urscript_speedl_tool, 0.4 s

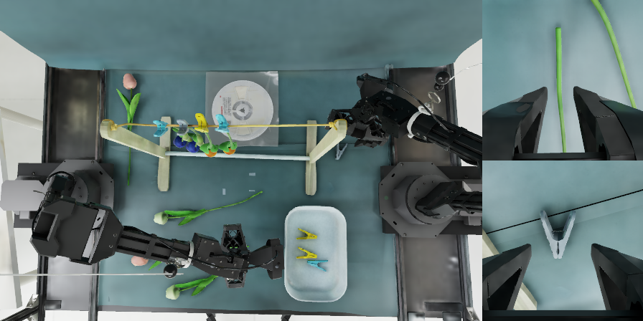R 260 916 150, -5 98 -20, 95 -2 -31, 46. L -50 926 -149, -2 100 0, 5 0 -100, 19. Camera 975, -3 99 10, 100 3 0

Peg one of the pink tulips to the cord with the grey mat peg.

speedl(in_tool([0.015, 0.000, 0.066, 0.01, -0.06, 0.01]), a=5) # right
rq_move(68) # right
speedl(in_tool([-0.001, -0.002, 0.054, 0.00, 0.00, 0.00]), a=5) # left
rq_move(172) # left
